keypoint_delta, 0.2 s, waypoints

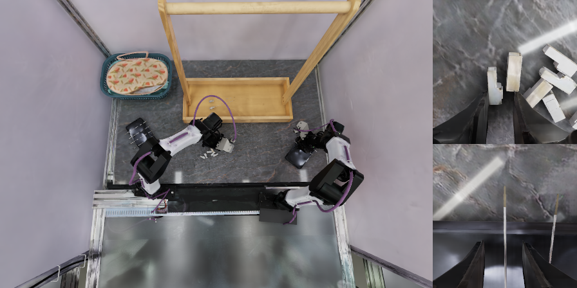R 430 979 213, -40 87 29, 62 2 78, 26. L -8 987 209, 43 88 -21, -39 -3 -92, 17. Camera 1004, 0 98 21, 100 0 0

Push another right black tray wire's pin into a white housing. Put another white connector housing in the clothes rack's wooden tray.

R500500500497500496503500504 L503500502504500505500500497
